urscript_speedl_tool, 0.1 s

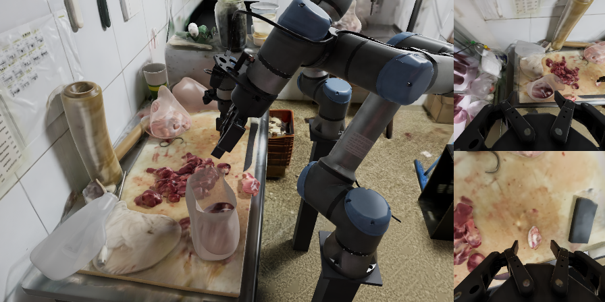R -3 790 1124, 0 100 1, 45 0 89, 73. L -18 419 550, -48 87 7, 17 2 99, 88. Camera 861, 0 62 78, 100 0 0

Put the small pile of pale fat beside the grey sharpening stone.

speedl(in_tool([0.001, -0.001, 0.054, 0.00, -0.01, -0.14]), a=5) # right
rq_move(64) # right
speedl(in_tool([0.000, 0.000, 0.000, 0.00, 0.00, 0.00]), a=5) # left
rq_move(0) # left
